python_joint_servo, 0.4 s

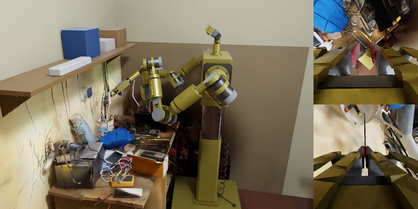R joints -42 93 -145 73 13 -51 42, 756 -51 283, 70 45 -55, -42 89 20, 2. L joints -137 -95 129 -112 -56 123 -38, 395 130 292, -3 -38 -92, -65 -70 31, 24. Camera 126 1768 928, 13 -93 -34, -99 -14 0
right.servo_j([-0.741, 1.614, -2.535, 1.274, 0.226, -0.888, 0.740])
right.gripper.move(0.002)
left.servo_j([-2.385, -1.654, 2.252, -1.958, -0.971, 2.148, -0.661])
left.gripper.move(0.024)

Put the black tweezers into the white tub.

right.servo_j([-0.779, 1.631, -2.543, 1.237, 0.182, -0.841, 0.752])
right.gripper.move(0.001)
left.gripper.move(0.026)
